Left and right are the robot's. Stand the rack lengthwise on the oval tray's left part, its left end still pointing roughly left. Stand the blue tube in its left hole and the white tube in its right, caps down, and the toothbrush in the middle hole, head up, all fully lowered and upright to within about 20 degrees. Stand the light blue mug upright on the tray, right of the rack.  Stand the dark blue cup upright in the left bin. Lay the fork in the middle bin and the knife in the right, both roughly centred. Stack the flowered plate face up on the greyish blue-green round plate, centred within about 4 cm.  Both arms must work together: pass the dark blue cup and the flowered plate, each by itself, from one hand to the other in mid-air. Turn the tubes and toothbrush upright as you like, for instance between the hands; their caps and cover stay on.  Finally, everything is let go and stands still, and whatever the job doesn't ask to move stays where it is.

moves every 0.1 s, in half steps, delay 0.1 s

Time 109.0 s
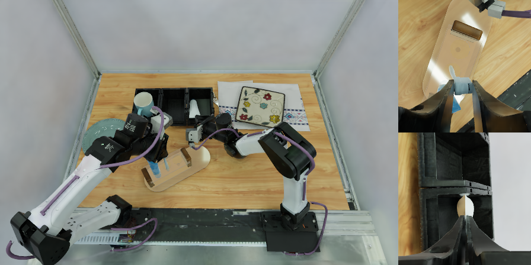C560 R494716392421526555501410544000 L467694339547572550579492439022

R502484499503500503500 L501500498500500500519
R503466497505500506500 L501500498500500500519
R504446495508500509500 L501500498500500500517
R506434494512500510500
R509436490510500509500 L496484493506500495500
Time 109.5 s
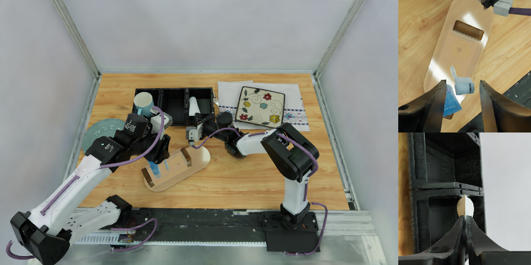C560 R494708393420521557505409540000 L467694340546573551579492439040

R512444487506500506500 L493470488511500491500
R514458483497502503500 L489450480521502486500
R515470477487504500500 L487436473526506483500
R512480468473508498500 L486452498521506487500
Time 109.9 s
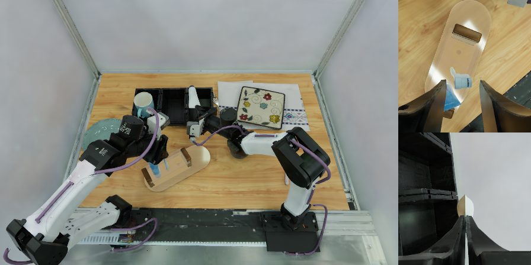C560 R494697392419513558510407535000 L466689338549567556579493439040

R507484458461512498500 L485472523511506493500
R496480446452514500500 L484492552505504497500
R488468442447518503500 L485496569
R487466440444520506500 L490490572507506496500
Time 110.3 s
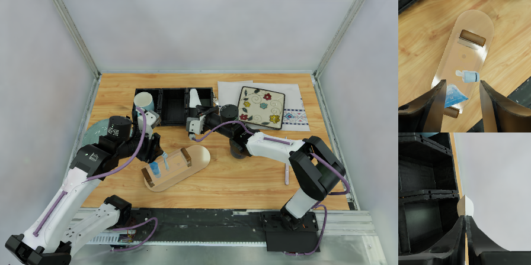C560 R494689386421519558513412546000 L462687341550563559580492441040

R490472438439522507500 L493480577514506494500
R493488439438522506500 L494474582516504495490
R495500440436522503500 L493468584519504493490
R496508438438522504500 L491470589518502495493
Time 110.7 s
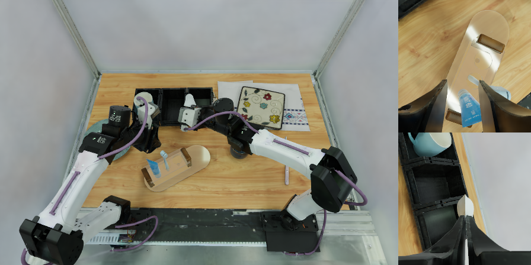C560 R490676376424527559524428565000 L459692352547567558582491444030

R495508436438522504500 L490476589516500496500
R493508433440520505500 L490478589516498496500
R493504433441520507500 L489478591516496496500
R491506434443520508500 L488480593517492499500
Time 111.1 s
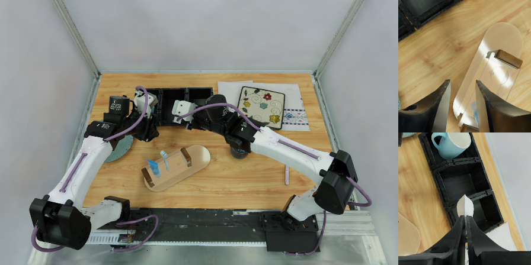C560 R487673367426536556532445577000 L456694362544568559584490447030

R491512434444520506500 L486480592516490501500
R490516438448518505500 L484482593516486503500
R488522444453518504500 L479484596514482502500
R486532450456516501500 L474488605513476506500
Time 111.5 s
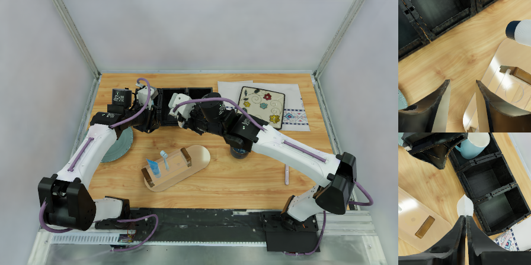C560 R485668358426542553540465585000 L455698372541568561587492451030

R487536454459514498500 L470492610513472506500
R484536457463512499500 L467494613514470509500
R486540471470510497500 L472486592515474507500
R486548477473508494500 L471482587515476507500
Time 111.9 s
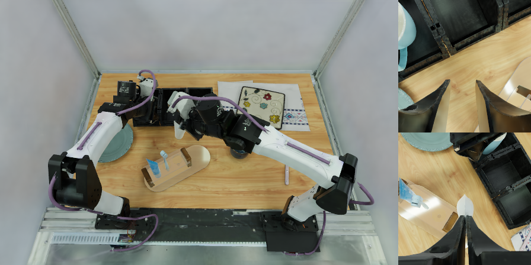C560 R483666350426546549546482587000 L452703386529571564592496462030

R486548483475508492500 L472480585515478507500
R486546485477506493500 L473480588515480507500
R484544483479506494500 L474486584513480506500
R486544485481504492500 L473486573511482505500
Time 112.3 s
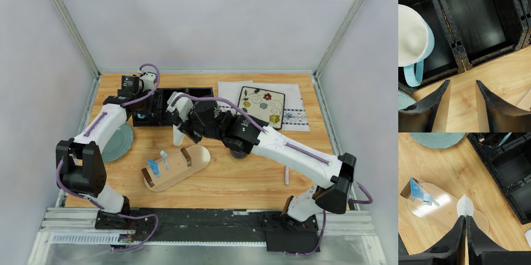C560 R482668348427549547548489587000 L450705395521571567595501470030

R486544485483504493500 L475480570511484504500
R487544488483504493500 L477478562511486504500
R486544490483504493500 L480476559514488502500
R488546490483502493500 L482476551512490502500
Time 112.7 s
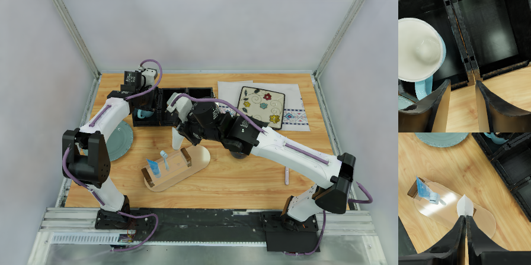C560 R482668346427550546550493586000 L448707402516572568597503474030

R488548490484502491500 L483476547512490502500
R488550490484500491500 L484474545512492502500
R488552490484500491500 L483474543512492502500
R488552490486500490500 L485476541512492502500
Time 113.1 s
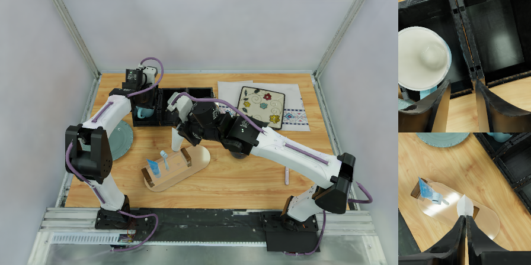C560 R481668345427550546551496586000 L447708405513572568597505477030

R490554493486500490500 L485474541512492502500
R490556493486500490500 L485474541513492500500
R490558493487500488500 L485474541513494500500
R492558493487500488500 L487472536511494499500
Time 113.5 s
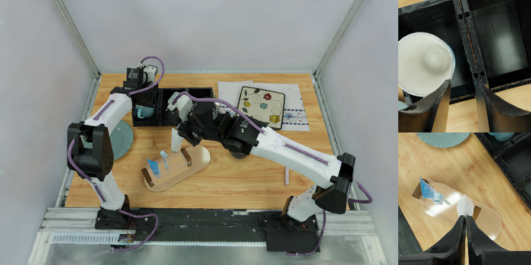C560 R481668345427550546552497585000 L447709407511572569597506478030

R492558493487500488500 L488472532511494499500
R492558493487498488500 L489470528511496499500
R492556493487498488500 L489472524511496499500
R492556493489498488500 L489472524511496499500
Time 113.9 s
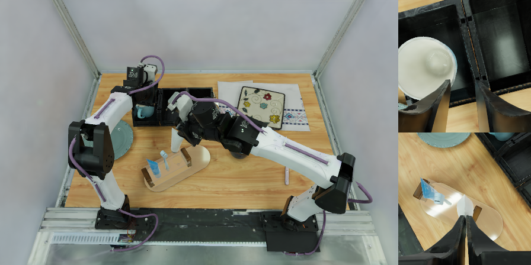C560 R481669345427550546552498585000 L447709408511572569598506479030

R494552494489498488500 L489472524511496499500
R498540493493500489500 L491474522509496499500
R502520494495500494500 L495482517507498498500
R502506494 L498494508
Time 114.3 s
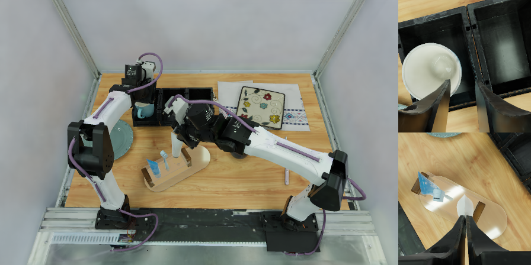C560 R480675345429556543552499586000 L445706411510569572598506481030

hold
L501506498
R502496501 L501506496
R502496501 L501506496
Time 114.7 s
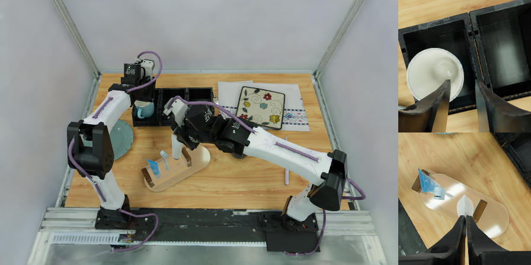C560 R480676344430557542551500586000 L445705412510568573598506481030

R502496501 L501504496
R502496501 L501504496
R502496501 L501504496
R500494500 L499504496
R500494500 L501504496
R500494500 L499504496
R500494500 L499504496
R500494500 L499504496
R500496500 L499504498
R500494500 L501504498
R500494500 L501504496
R500496500 L499504498
R500500500 L499504498
R500508500501498498500
R500510500
R498514501499500498500
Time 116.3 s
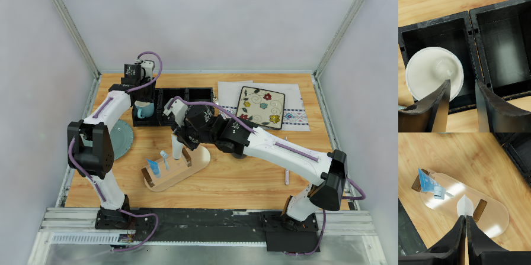C560 R480676344430557542551500586000 L445705411510568572598506481030

R495520503497500495500
R494522505
R492526506498500493500
R489532507496500493500
R488538507497500491500
R488536507496500493500
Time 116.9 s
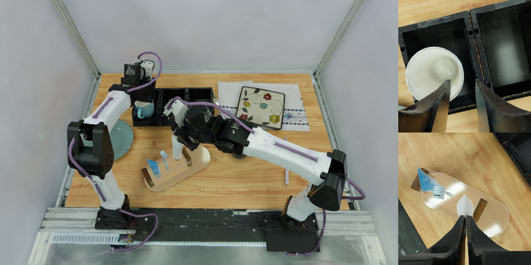C560 R480678344430558542551500586000 L445705411509568572598506481030

R488536507496500493500
R488536507496500493500
R487536509496500493500
R485538508496500493500
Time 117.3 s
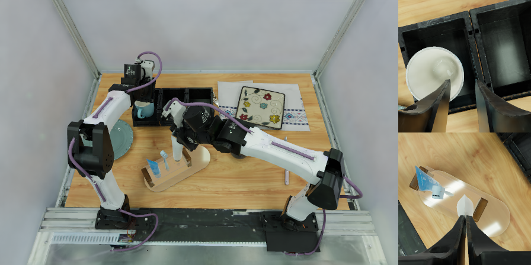C560 R479680344431560541551499586000 L445705411509568572598506481030

R485536508496498493500
R485532508496500493500
R485532508496500493500
R485532508496500493500
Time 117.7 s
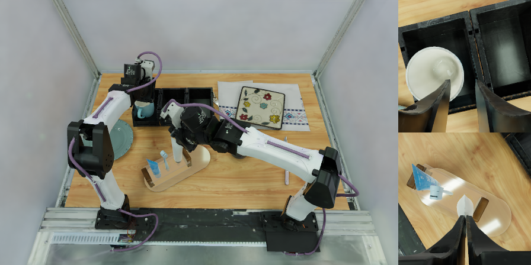C560 R479683345433562541551499586000 L445705411509568572598506481030

R485528508498500493500
R485528508497500495500
R485528508497500495500
R485530508497500495500
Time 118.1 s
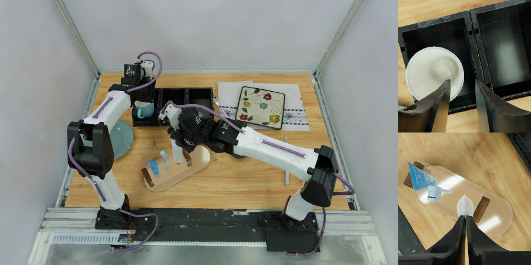C560 R478685345434564540551499586000 L445705411509568572598506481030

R483532509496498493500
R483530509496498493500
R483536509496500493500
R484542510497500491500
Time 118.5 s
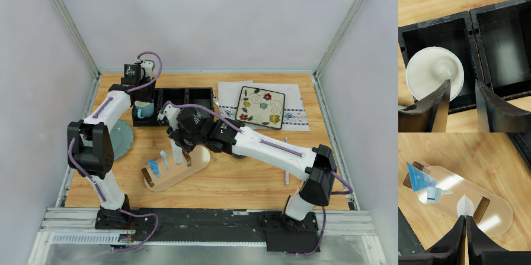C560 R477687345435565540551499586000 L445705411509568572598506481030

R487542509497500491500
R488538507496500493500
R488538507496500493500
R488536507496500493500
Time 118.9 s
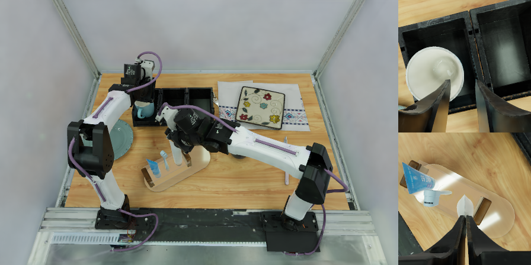C560 R477690346436566539551499586000 L445705411509568572598506481030

R490532505496500493500
R490526505497500495500
R493522504
R493520504
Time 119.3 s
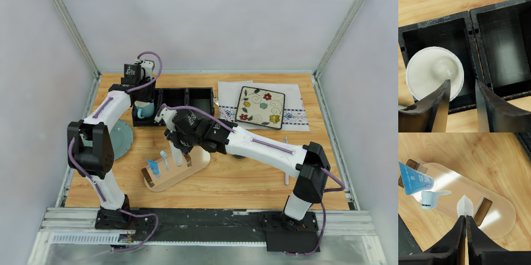C560 R476691346437567538551499586000 L445705411509568572598506481030

R493518504
R493518504
R495512503
R497502503
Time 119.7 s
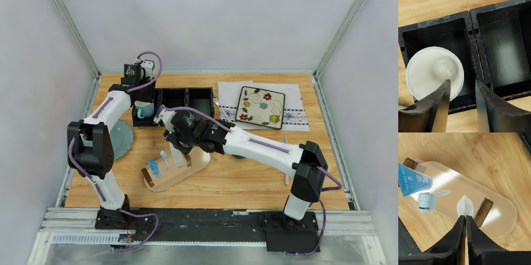C560 R476694346438569538551499586000 L445705411509568572598506481030

hold
hold
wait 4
R500498500500500500524 L501508502498500501500
R500498500500500500524 L500518506
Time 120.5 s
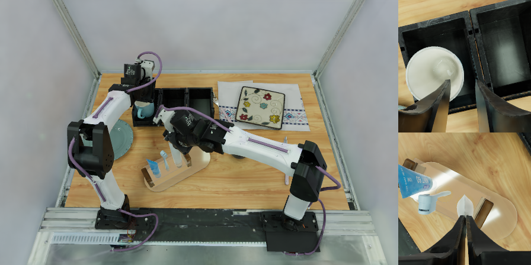C560 R475694346438569538551499586003 L445705411509568572598506481030

R500498500500500500520 L499528510495500503500
L498534512493500502500
L500530513493500502500
L500522515
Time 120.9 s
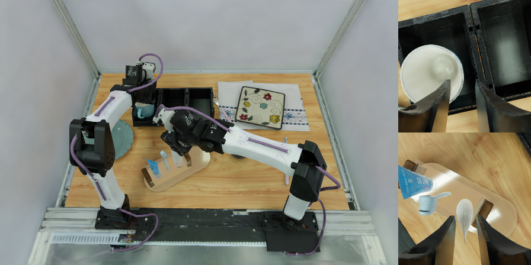C560 R475693347438568538551499586024 L445710411509571569598506481030

R512482493501500502500 L500510515499500502500
R522462488504500507500 L501504517
R535448481506498508500 L501502517502500501500
R545438476507498511500 L500502519
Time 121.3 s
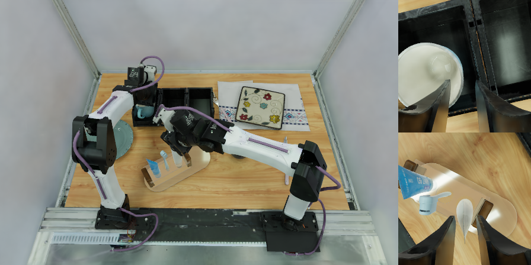C560 R475691346437567538551499586024 L445714411509574567598506481030

R569454467506498508500 L500504519502500501500
R590484459 L502504520
R601508458502498499500 L502504521502500501500
R593514462504498499500 L502498521
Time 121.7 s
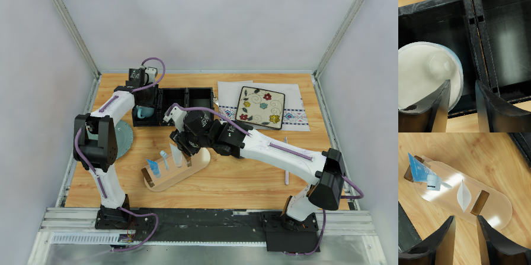C560 R485685341434563540551499586024 L445717411508576565598506481030

R585512468506498502500 L502494521
R583510469507498504506 L500490519504500499470
R587512468508498507506 L500486519506500500470
R590512465510498509505 L502486520506500500481
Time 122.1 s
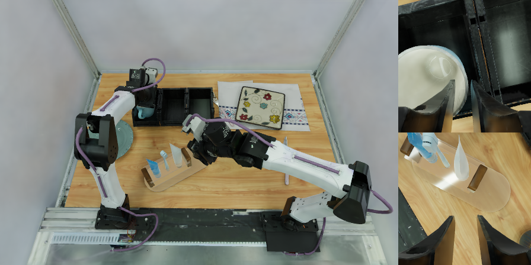C560 R498687335433562541550498586028 L445718411509576565598505480006

R566510474508498507500 L501488517504498501494
R557508478510498509500 L501488517504498501494
R553512478509498511500 L502488515504500501494
R561526473509498511500 L501488511
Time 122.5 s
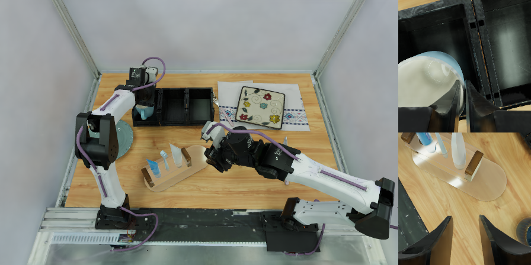C560 R507686331429556543550497587029 L445718413509576565598505480006

R563520471510500514500 L502490507
R553512477510500516500 L500490506
R546516481509500513500 L500490506
R538522485507500511500 L500490506
